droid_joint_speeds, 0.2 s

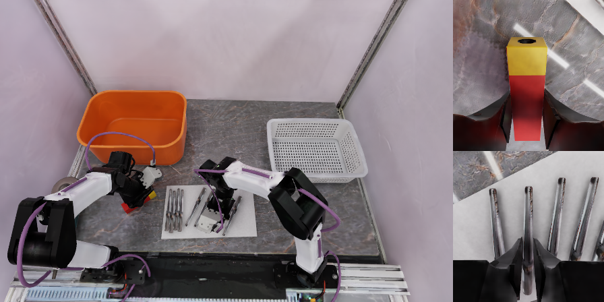R joints 49 112 76 -62 -22 -111, 189 -26 31, -37 17 -91, 36 93 3, 12. L joints -3 82 40 -33 14 47, 241 274 19, 21 -27 -94, -79 -62 0, 32. Camera -119 -44 913, 55 0 -84, 2 -100 1

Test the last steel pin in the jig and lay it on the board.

[-0.02, 0.00, -0.01, 0.03, -0.01, -0.03, 1.00, 0.00, -0.01, 0.01, -0.02, 0.01, 0.01, 1.00]
